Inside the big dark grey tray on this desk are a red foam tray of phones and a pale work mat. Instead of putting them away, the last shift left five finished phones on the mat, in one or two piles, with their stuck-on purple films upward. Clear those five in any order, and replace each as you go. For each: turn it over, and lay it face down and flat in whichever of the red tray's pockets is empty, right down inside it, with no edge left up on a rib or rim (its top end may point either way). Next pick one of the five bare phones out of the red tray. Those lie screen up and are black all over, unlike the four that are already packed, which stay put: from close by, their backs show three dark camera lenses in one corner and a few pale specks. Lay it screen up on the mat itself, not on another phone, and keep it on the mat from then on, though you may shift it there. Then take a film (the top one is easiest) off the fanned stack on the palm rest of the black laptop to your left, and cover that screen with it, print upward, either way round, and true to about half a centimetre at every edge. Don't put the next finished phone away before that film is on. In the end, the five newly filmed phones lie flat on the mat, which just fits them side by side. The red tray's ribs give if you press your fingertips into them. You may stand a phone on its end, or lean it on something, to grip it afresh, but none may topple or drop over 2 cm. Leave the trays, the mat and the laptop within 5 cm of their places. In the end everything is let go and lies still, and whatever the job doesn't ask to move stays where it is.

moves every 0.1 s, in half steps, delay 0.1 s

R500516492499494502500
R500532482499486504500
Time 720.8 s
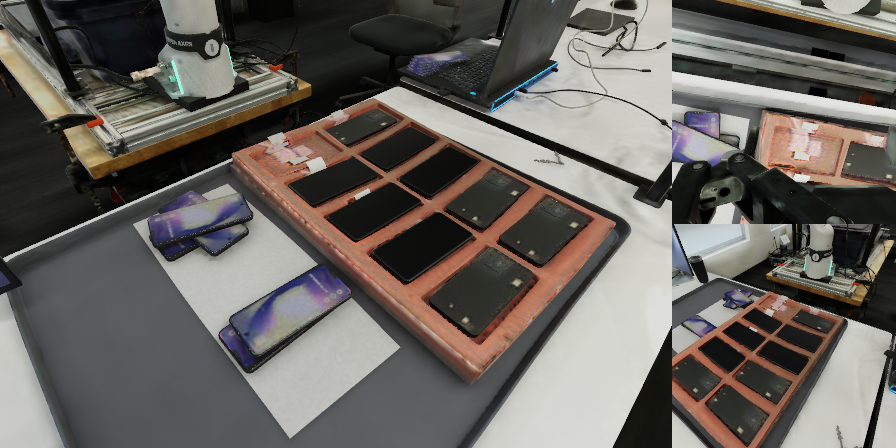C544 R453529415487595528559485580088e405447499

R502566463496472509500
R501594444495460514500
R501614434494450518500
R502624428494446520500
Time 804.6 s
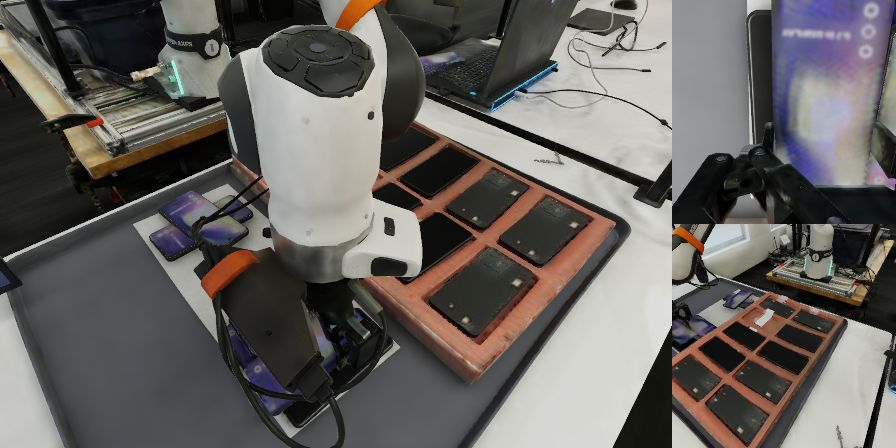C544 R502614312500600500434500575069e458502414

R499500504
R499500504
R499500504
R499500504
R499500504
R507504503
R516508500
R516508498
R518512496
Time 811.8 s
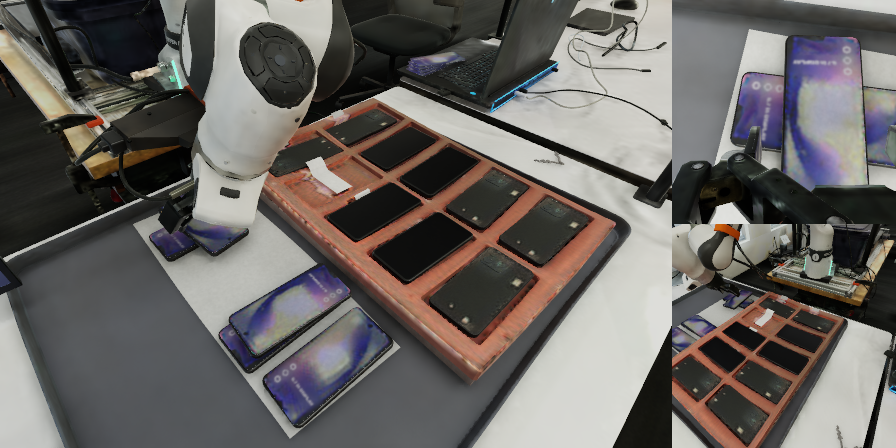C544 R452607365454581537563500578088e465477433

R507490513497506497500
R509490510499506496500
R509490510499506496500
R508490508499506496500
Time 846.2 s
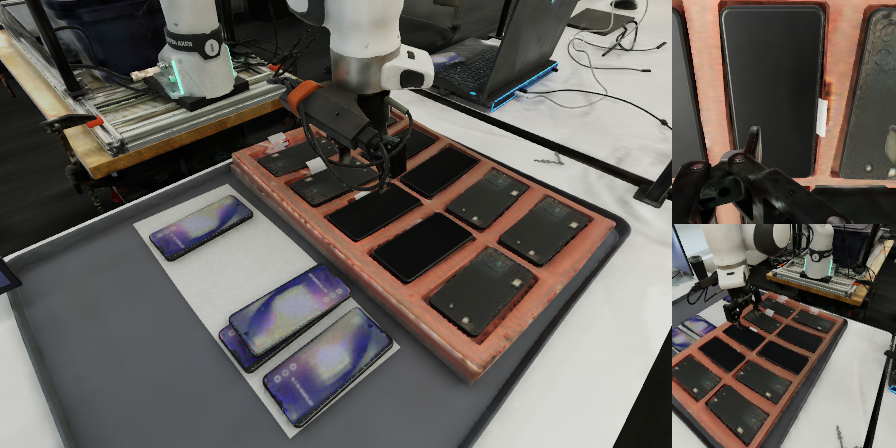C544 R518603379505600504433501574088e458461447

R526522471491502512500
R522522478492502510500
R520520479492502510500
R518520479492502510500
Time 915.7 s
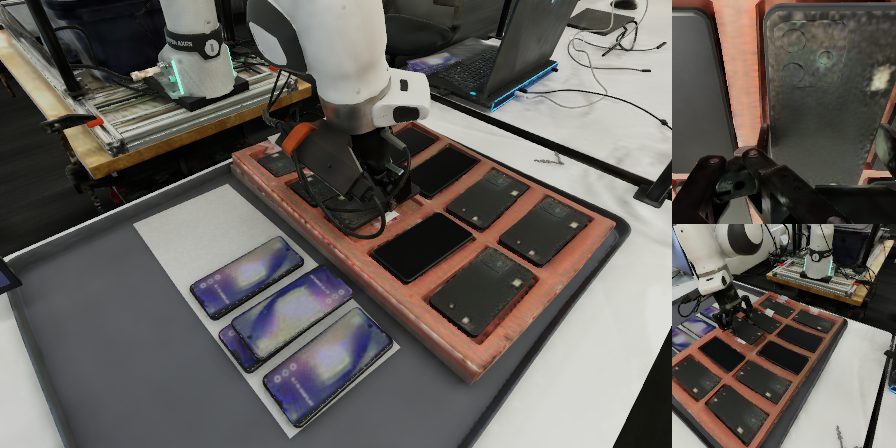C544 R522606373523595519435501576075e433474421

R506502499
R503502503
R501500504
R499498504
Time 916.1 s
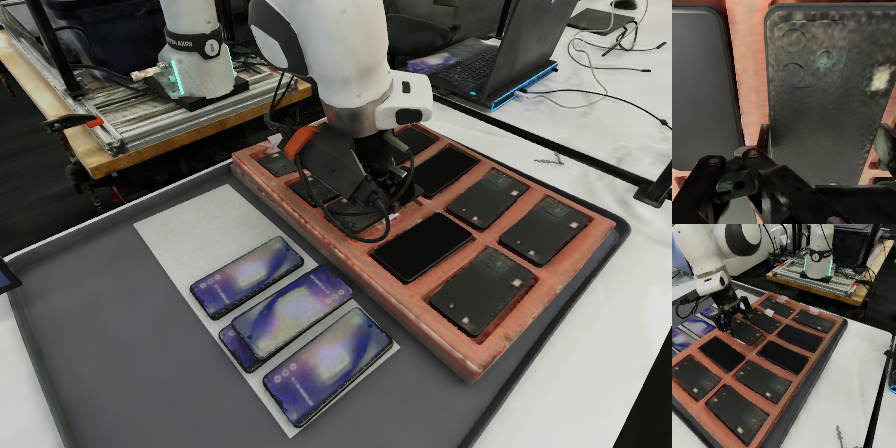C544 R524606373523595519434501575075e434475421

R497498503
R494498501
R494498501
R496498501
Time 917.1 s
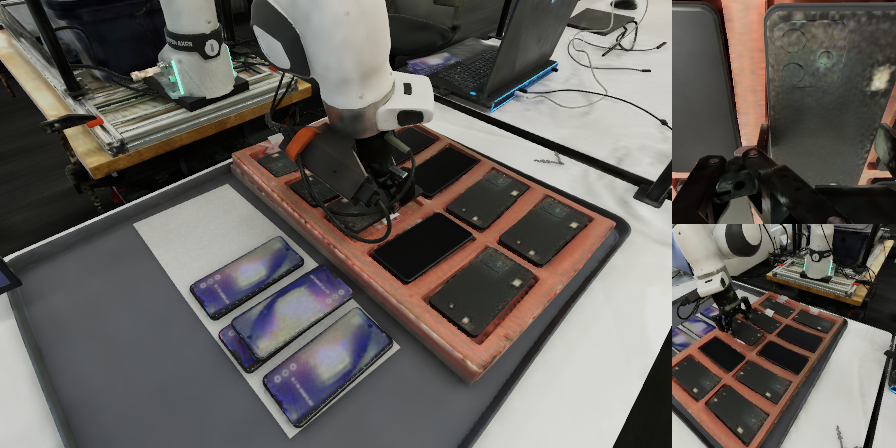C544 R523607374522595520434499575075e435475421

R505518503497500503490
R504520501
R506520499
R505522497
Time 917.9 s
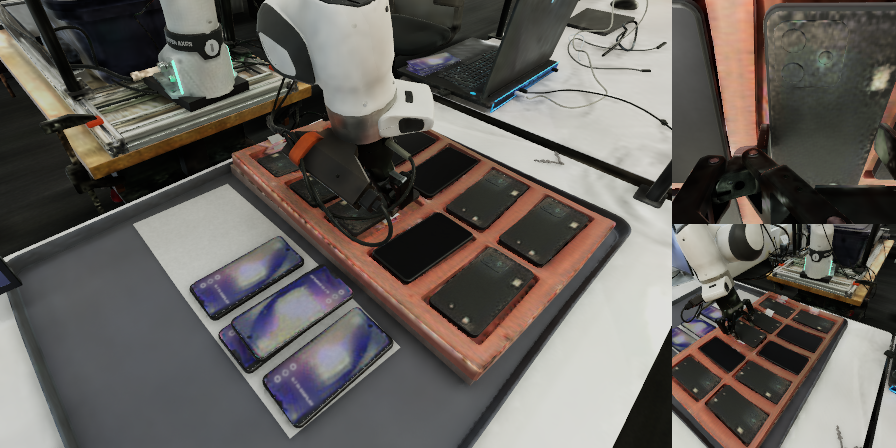C544 R523610375520596521433498574075e436476421

R510510491495502497490
R507510494
R505508497
R501504498
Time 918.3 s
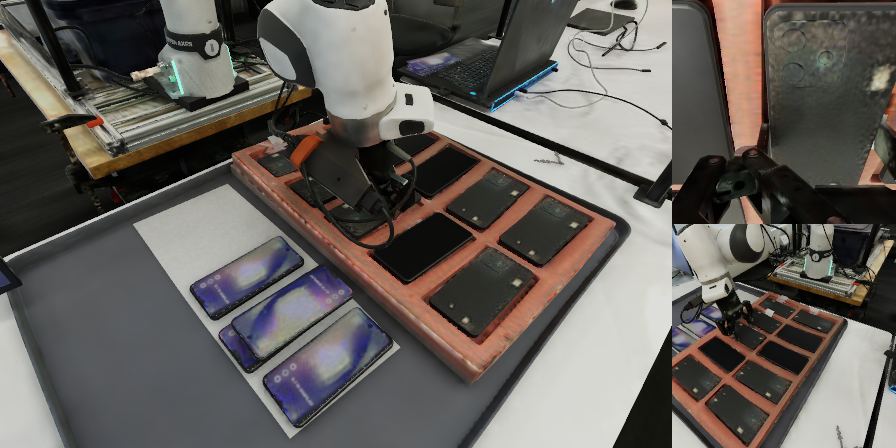C544 R524611374521596519433500574075e436477420

hold
hold
R500498500500502500514
R500498500500500500506
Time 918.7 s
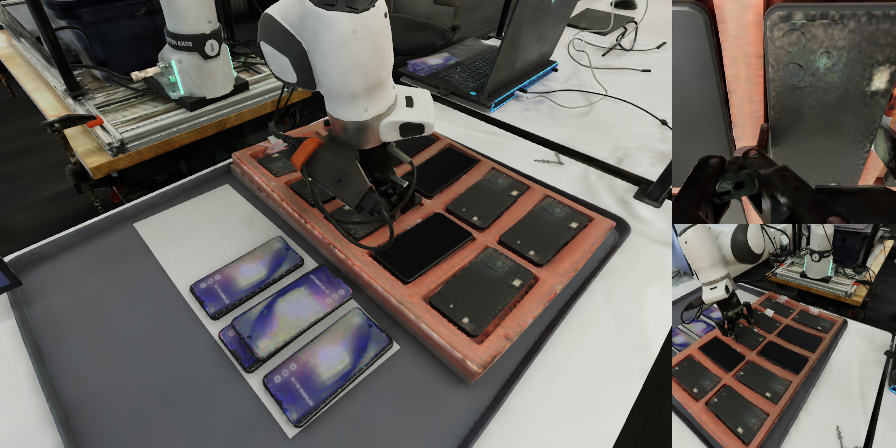C544 R524611374521596519434500575075e436477420

R500498500500500500506
hold
R499500504
R499500504
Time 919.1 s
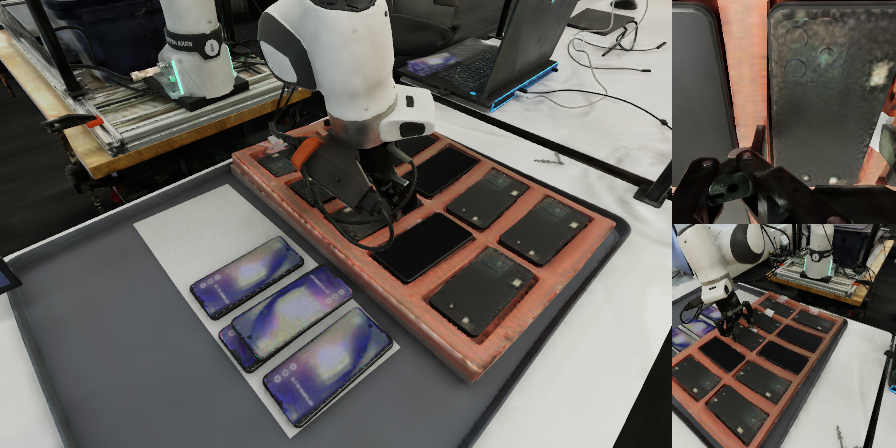C544 R524611374521596519434500575081e437477420

R499500504
R499500504
R497500505
R497500505
R497500503
R497500503
R497500505
R497500503
R497500503
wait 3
R498482500
R498466500
R513454478494502508507
R527446459488502517507
R529456458490504517505
R542474443485504522500
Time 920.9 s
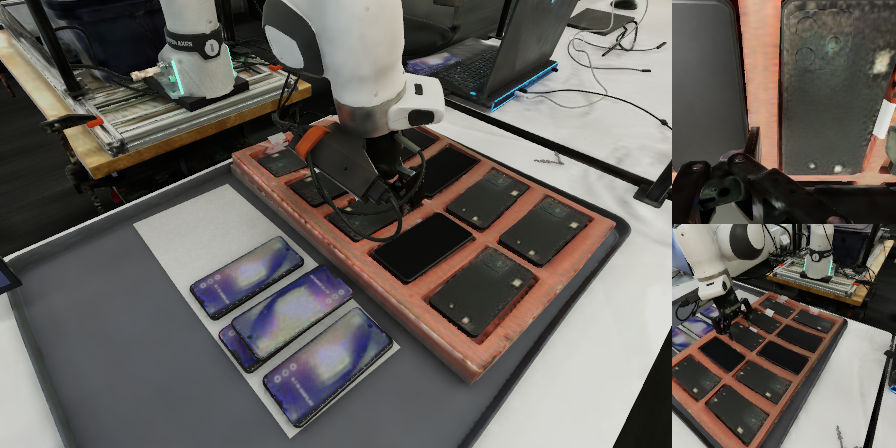C544 R527605371518597515434501575088e440475422

R544494434483504524500
R543508428481504525500
R537512440486504520500
R535518447490504517500
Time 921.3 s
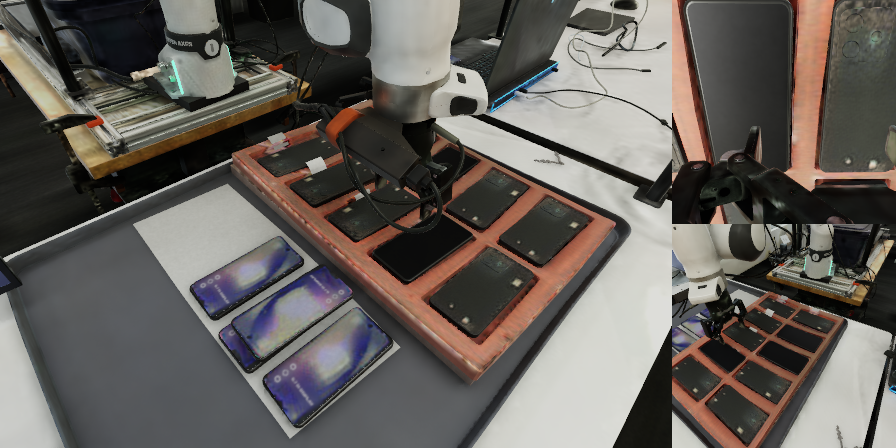C544 R533603364508600505435501576088e448476424

R529520450491504514500
R525522451493502514500
R522520456494502512500
R522520462494502512500
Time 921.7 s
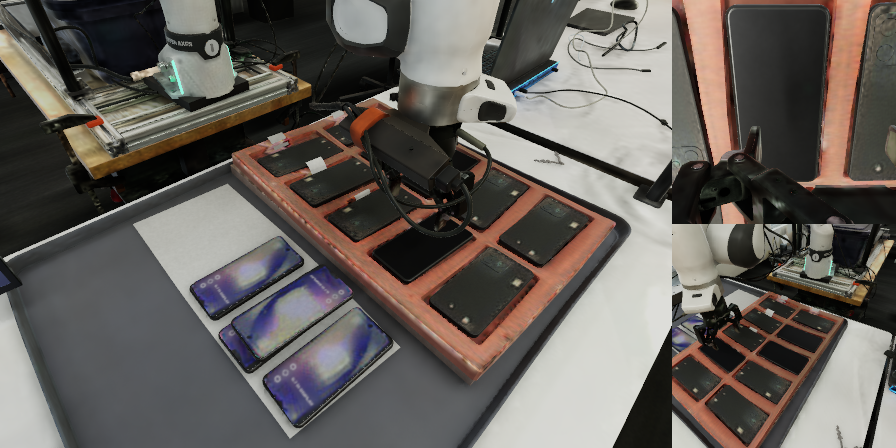C544 R536604359502600501435501576088e454479424

R517518469496502509500
R518518471496504509500
R516518472496504507500
R516518472496502509500
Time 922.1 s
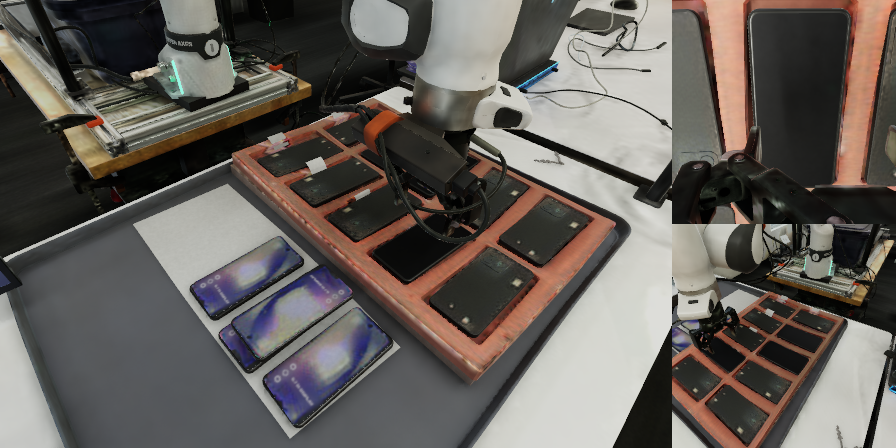C544 R538604356499600498436501577088e457482423

R512518474497502507500
R511518479499502506500
R508516484
R505516486
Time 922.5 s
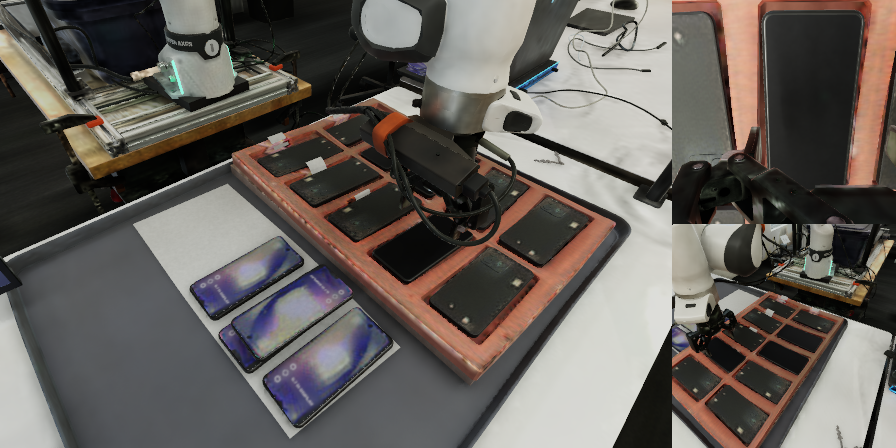C544 R539604354498600497436501577088e458484423

R504516489
R504516489
R504514491
R504510493
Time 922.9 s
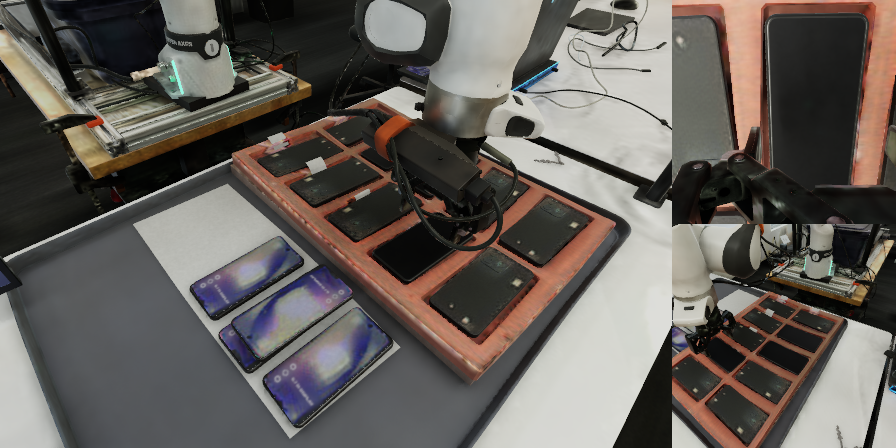C544 R539606354496600497436500577088e459485423

R503504495
hold
hold
R499496502
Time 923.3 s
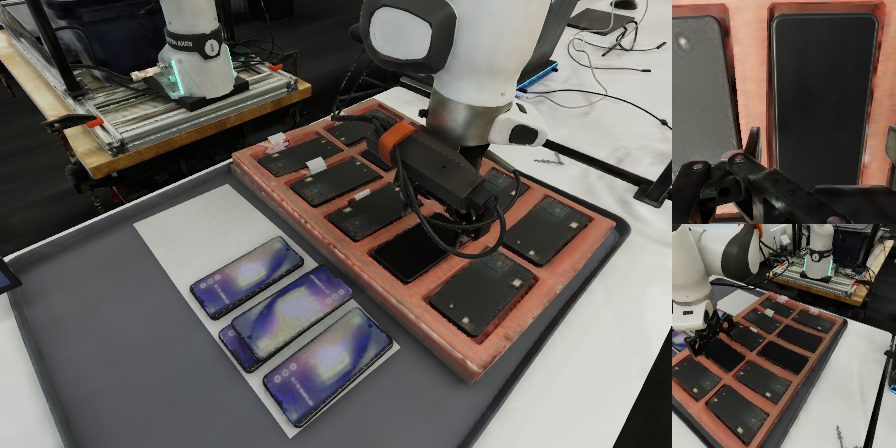C544 R540607353496600497437500577088e460487422

R497498503
R497498503
R497498503
R497498503
R497498503
R497498503
R497510503
R496520501
R497520503
R499524502
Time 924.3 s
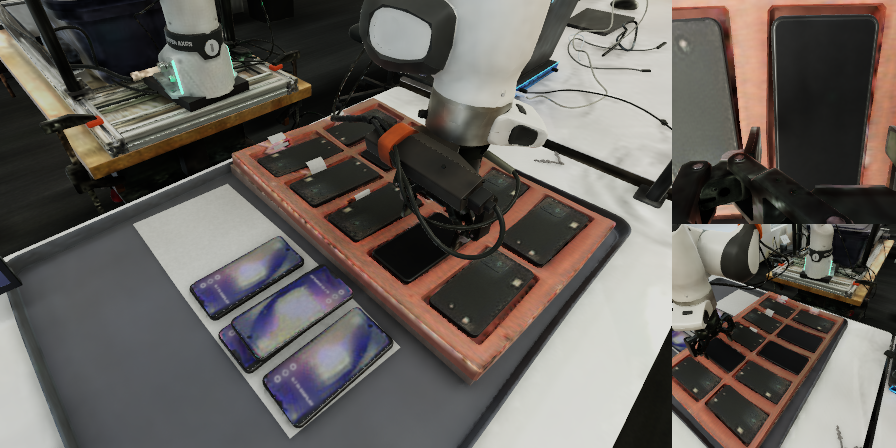C544 R539608353495600498437499577088e460487422

R502526501
R504522499
R506524499
R507524496
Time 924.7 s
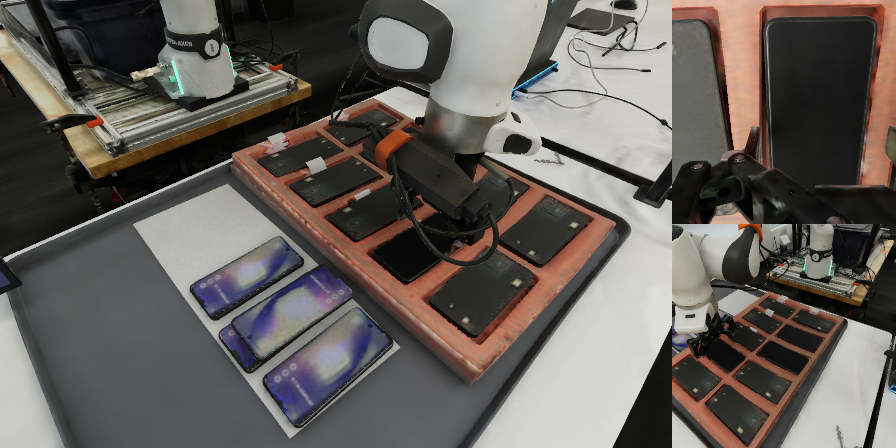C544 R538610353495600498437498577088e461488422

R509522496
R511524493
R513524493497498495500
R512520491497498495500
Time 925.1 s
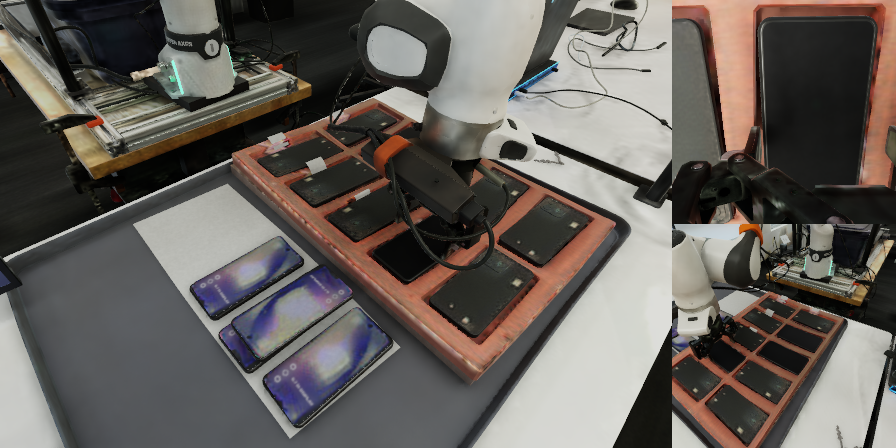C544 R538612354494600499436497577088e461489421

R512516491497500495500
R512512491497500495500
R513510493497500495500
R513510493497500495500
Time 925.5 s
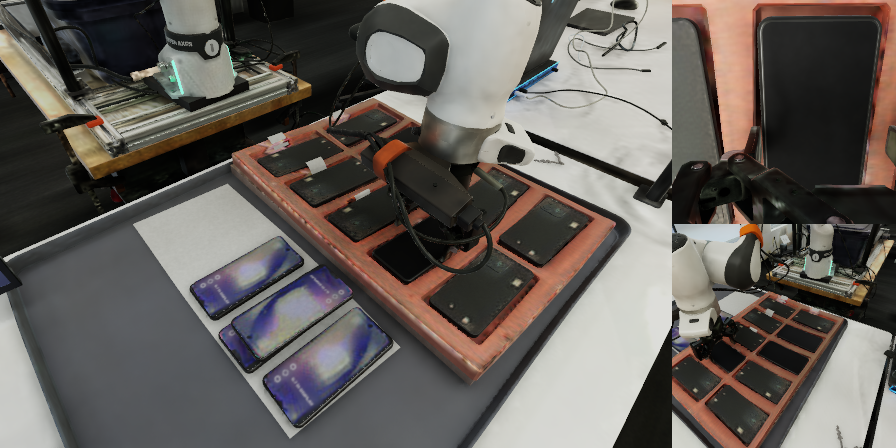C544 R538613354494600499436497577088e461489421

R513510493497500495500
R511508493
R507508496
R504506499
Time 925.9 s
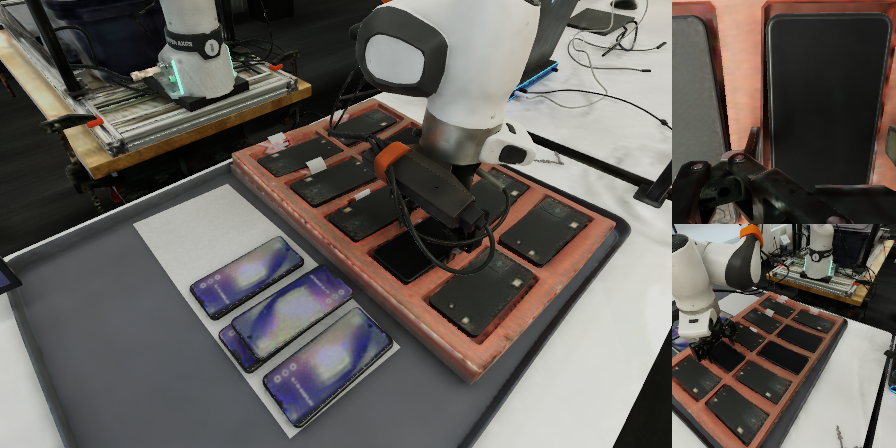C544 R539613353496600497436500577088e461490421

R502506500
R502506500
R502504500
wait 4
R502508500
R502514500
R502514500
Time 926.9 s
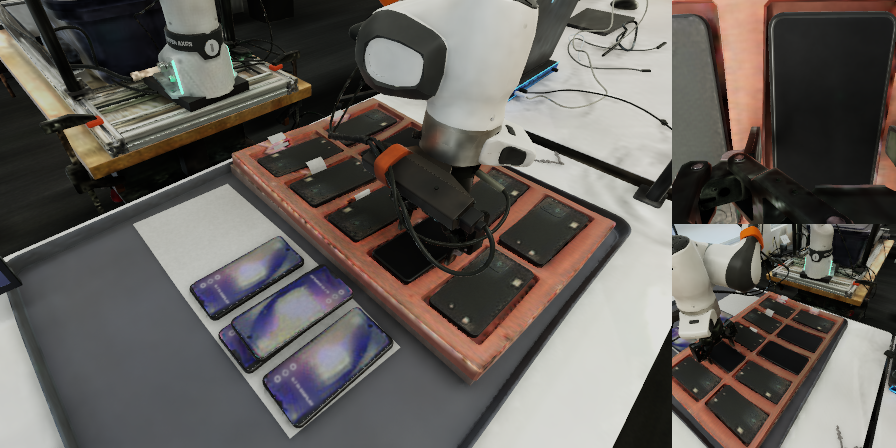C544 R539614353496600497436500577088e461490421

R502518500
R502520500
R502520500500500500460
R502518500500500500460
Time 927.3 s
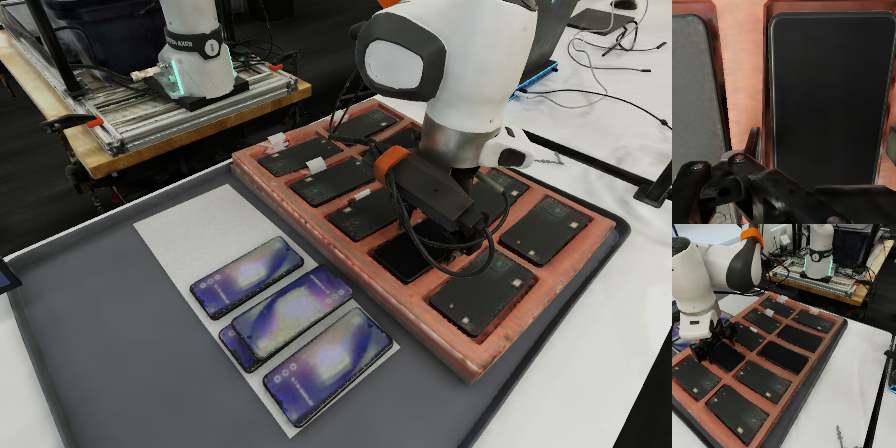C544 R539614353496600497436500577085e462490421

R500518502500500500460
R494520508502500501469e501508496
R494520508502498501469
R494520508502498501469
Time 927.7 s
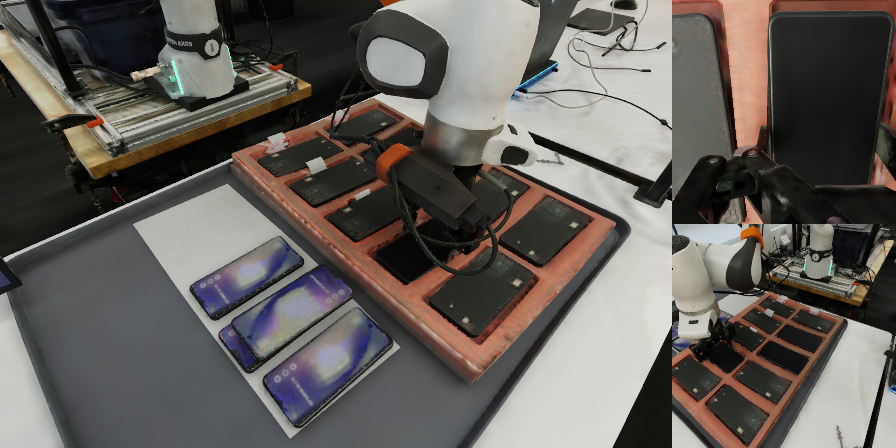C544 R540614352497600496436501577075e462490421

R494520508
R494520508
R494520508
R494520508
R494520508
R494520508
R494520508
R494520508
R494520508
R494520508
R494520508
R494520508
R494520508
R494520508
R494520508
R494520508
R494520508
R496500507
R496480507
R489440507
R481398508
R437400519
R392408529
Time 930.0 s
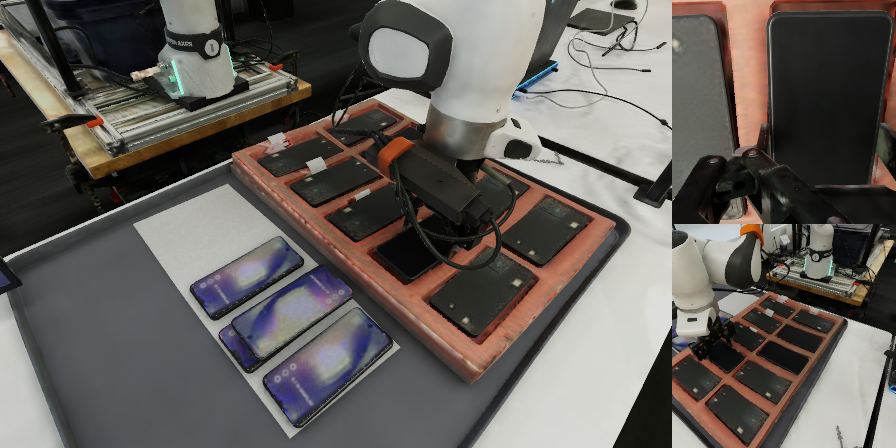C544 R540609351496600495436501577075e459486422

R347428546506498499490
R323448560505496497490
R315458570505494497490
R316462576505494497490
